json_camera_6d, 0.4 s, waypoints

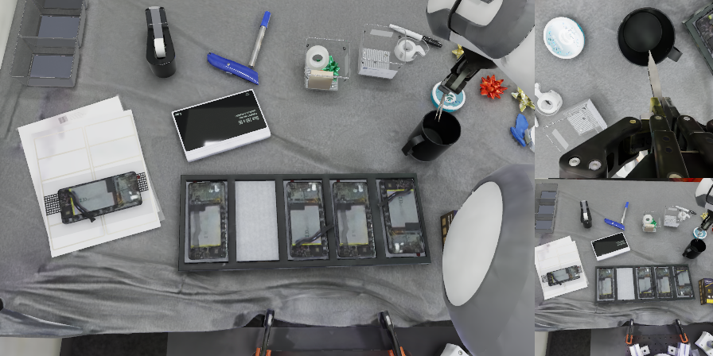R 324 -167 800, -9 29 95, -60 75 -29, 7. Camera 899, 7 -35 -93
{"arm": {"position": [0.324, -0.167, 0.800], "rotation": [0.794, 0.599, -0.103, -0.601, 0.746, -0.287], "gripper": 0.007}}

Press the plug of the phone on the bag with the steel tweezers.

{"arm": {"position": [0.332, -0.172, 0.797], "rotation": [0.814, 0.574, -0.089, -0.569, 0.755, -0.325], "gripper": 0.000}}
